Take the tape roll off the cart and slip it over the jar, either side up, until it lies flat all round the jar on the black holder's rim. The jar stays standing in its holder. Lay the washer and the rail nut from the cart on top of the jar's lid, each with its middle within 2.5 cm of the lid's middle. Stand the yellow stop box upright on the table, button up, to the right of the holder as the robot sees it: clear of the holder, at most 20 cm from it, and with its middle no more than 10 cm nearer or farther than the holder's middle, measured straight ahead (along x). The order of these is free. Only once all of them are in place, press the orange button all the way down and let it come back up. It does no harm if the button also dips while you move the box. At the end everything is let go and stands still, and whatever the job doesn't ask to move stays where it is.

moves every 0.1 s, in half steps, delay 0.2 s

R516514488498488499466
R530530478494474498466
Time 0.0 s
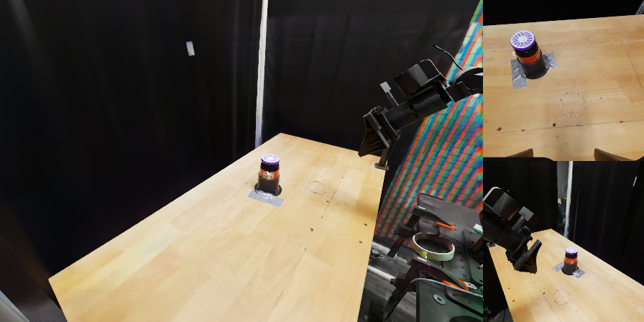C530 R595573384445570546565501576074

R549550465493462496479
R561574454488452492500
R561586446485444489506
R559588439483438488500
R561588431483436488500
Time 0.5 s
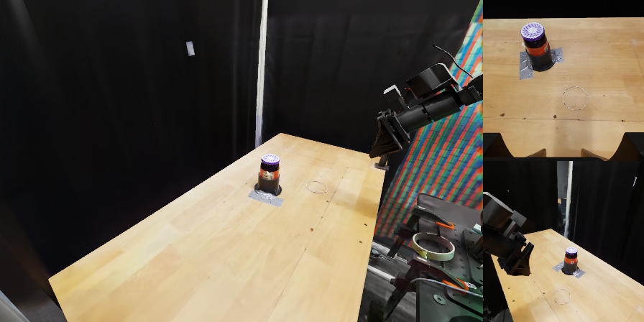C530 R603578381437569534550503587039

R564590424480434490500
R567590420480434490500
R568588419480434491500
R566586416478434491500
R567584414477434493500
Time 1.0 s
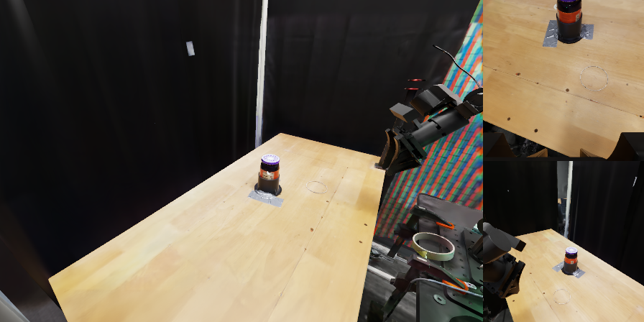C530 R615589374432573509519506598039

R567586414475434492500
R567586412473436492500
R549566425477452495500
R543554430478456497500
R539548435480460498500
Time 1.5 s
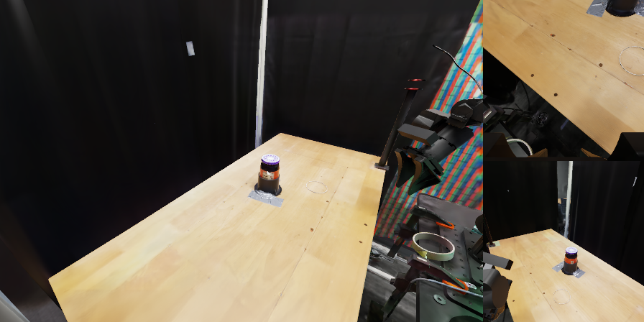C530 R626601366437576483487512598039

R543550438478464497500
R535544442478470497500
R533536448480474496500
R532534451483476495500
R532534451481480494500
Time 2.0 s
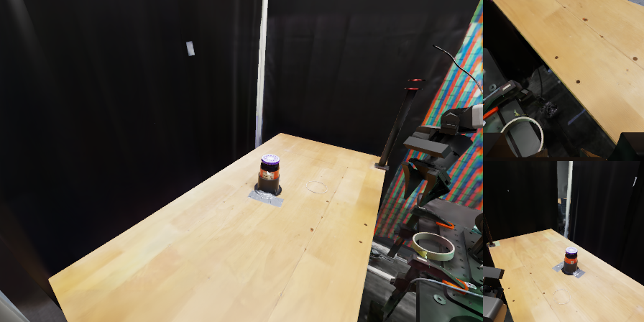C530 R629605362440575471471514595039

R532532451480482491500
R531530453480484491500
R531528453482486492500
R531530453482486492500
R529526455480488491500
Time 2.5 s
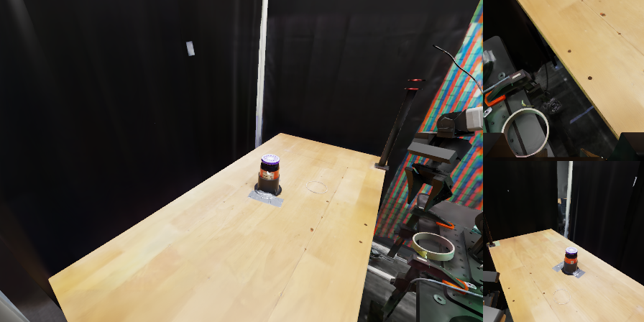C530 R632608360443575465462514592039

R523522459480490491500
R521518460481494494500
R518516462481496494500
R518514462481496494500
R516514461481496494500
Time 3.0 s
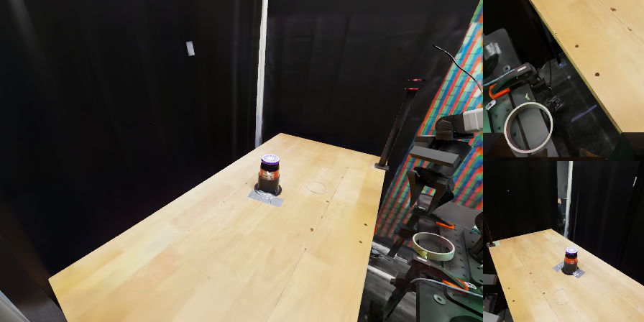C530 R634610359445575462458515590039

R515512467483498495500
R509506480490500497500
R505502491
hold
hold
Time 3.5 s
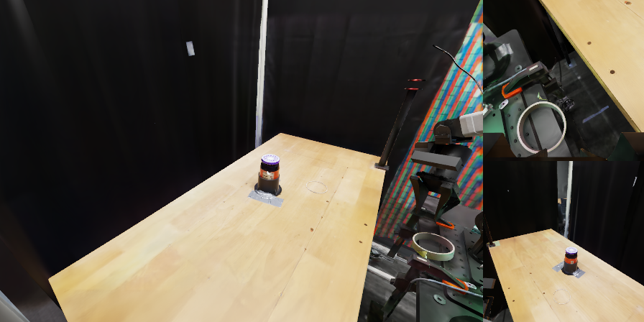C530 R636611354448573456458523588039

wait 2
R485516495
R470532488
R462542488
R456540499506502502500
R455532511509506505500
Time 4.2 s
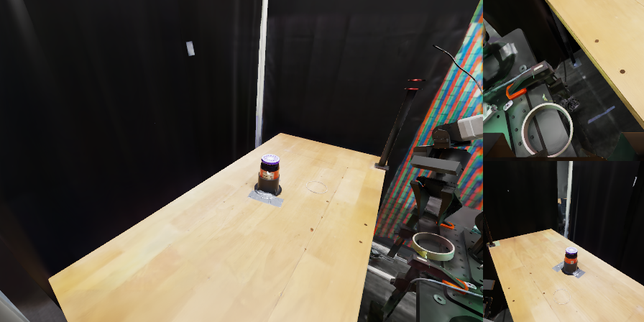C530 R635615349451572451456528585039

R460522519510508507500
R467520517508510507500
R474518515508508509500
R476518509506506508500
R478514510506504508500
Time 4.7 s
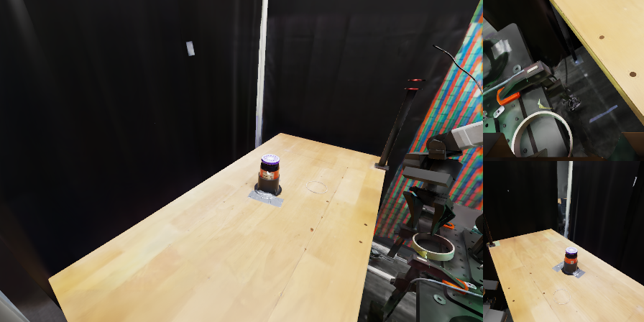C530 R632621348452574453458527587039

R478514510506504508500
R479514508506504508500
R479516506504504508500
R481512507504502508500
R480506510504502508500
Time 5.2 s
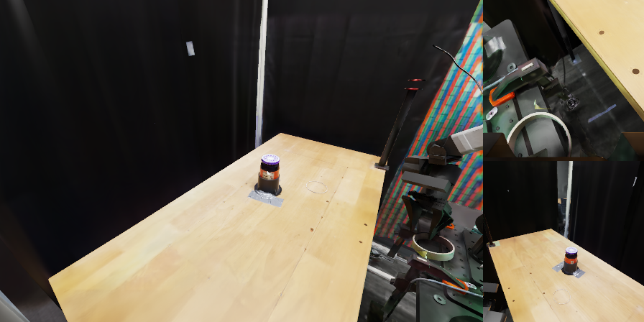C530 R632624347451574454458526587040

R479502512504502508500
R480500510502502507500
R481500509502502507500
R481500509502502507500
R483498507502504507500
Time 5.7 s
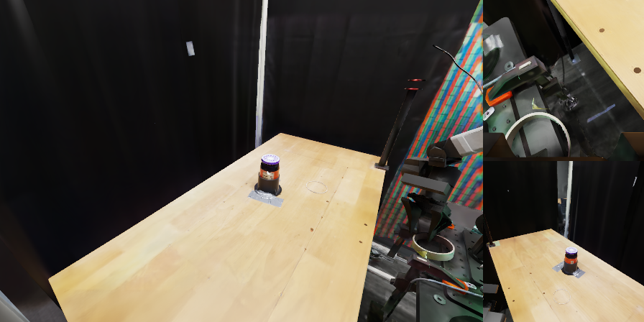C530 R631625348451574455458525587040

R489498507
R494498505
hold
hold
hold
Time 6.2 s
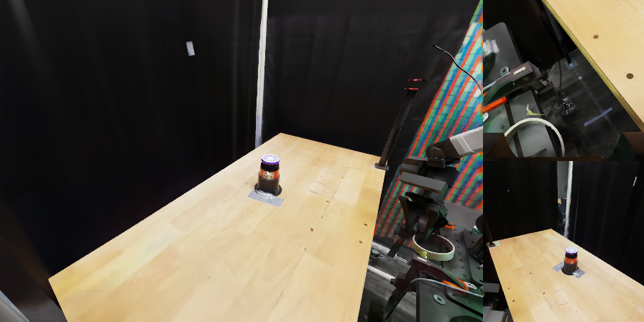C530 R629625349448573456459523588040

hold
R502500501500498500492
R500500500500498500492
R500500500500498500483
R500500500500500500483
R502500501500500500484
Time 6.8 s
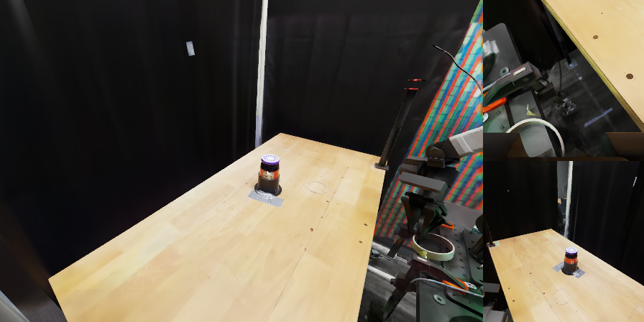C530 R629625349448573456459523588015

R500500500500500500495
R500500500500498500492
hold
hold
hold
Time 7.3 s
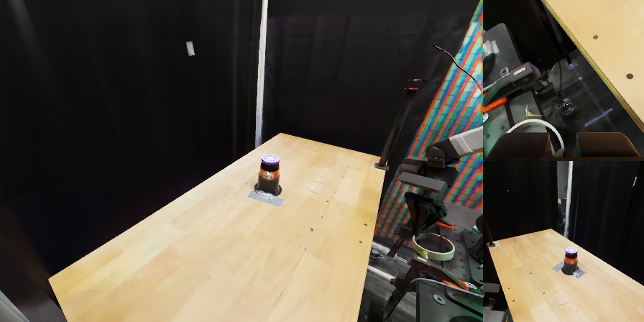C530 R629625349448573456458524588002

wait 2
R499478504
R496458507
R489434513503502499498
R482418517503506499498
R471416518502512501499
R463422518498518499499
R450436520496526499499
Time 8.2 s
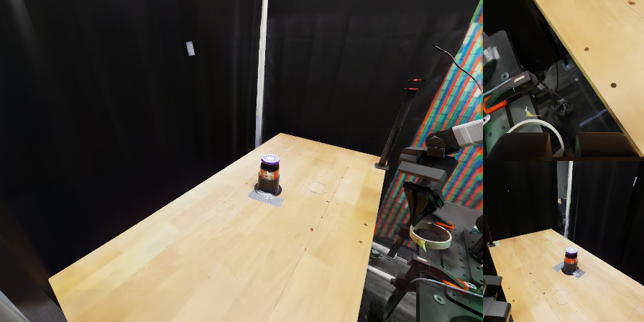C530 R626615354447574459458519589002

R440446525497530501498
R431452533499534502498
R425456546503538505499
R419456556506540506499
R416458560508540509499
